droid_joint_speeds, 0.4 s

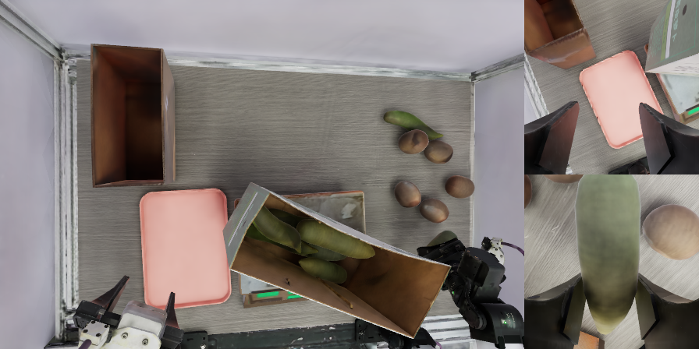R joints -5 69 50 -51 21 42, 229 -365 103, 28 -38 -88, -78 -63 3, 47. L joints 7 78 114 -79 23 20, 283 290 381, 71 -29 -64, -38 -93 0, 65. Camera 455 204 852, -1 -17 -99, 0 -99 17

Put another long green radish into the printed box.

[-0.01, -0.01, -0.01, 0.02, -0.01, -0.02, 0.95, 0.00, 0.00, 0.00, 0.00, 0.00, 0.00, 0.26]
